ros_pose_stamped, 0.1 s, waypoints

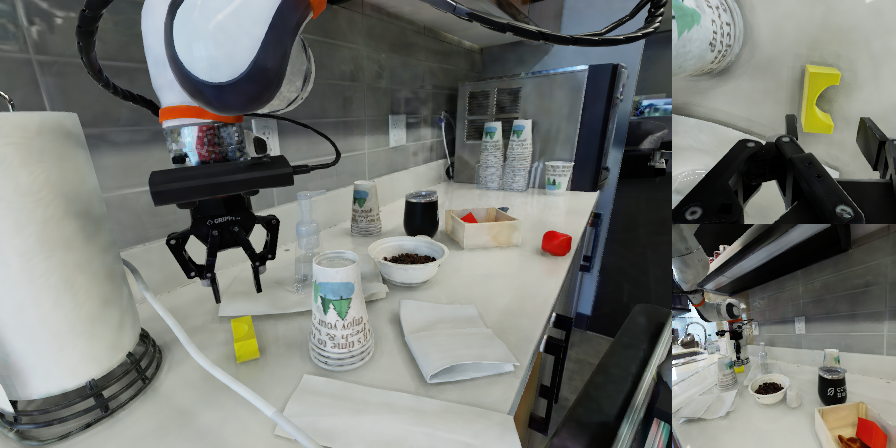R 449 428 92, -3 -3 -100, 28 96 -4, 49. Camera 44 558 302, 76 -58 -30, -62 -79 -6
pose: {position: {x: 0.4487, y: 0.4278, z: 0.0924}, orientation: {x: -0.139, y: -0.990, z: 0.017, w: 0.012}}
gripper: {position: 0.0486}

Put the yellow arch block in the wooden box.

pose: {position: {x: 0.4464, y: 0.4269, z: 0.0934}, orientation: {x: -0.143, y: -0.990, z: 0.002, w: 0.003}}
gripper: {position: 0.0480}
